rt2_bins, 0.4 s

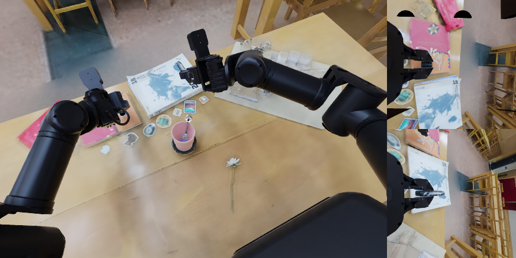R 663 -151 113, 71 10 -70, 6 -99 -8, 19. L 652 133 71, 47 -5 -88, -2 -100 5, 19. Camera 166 66 741, 39 -19 -90, -45 -90 0

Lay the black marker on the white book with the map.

0 138 124 97 114 126 133 255 129 131 110 136 127 131 255
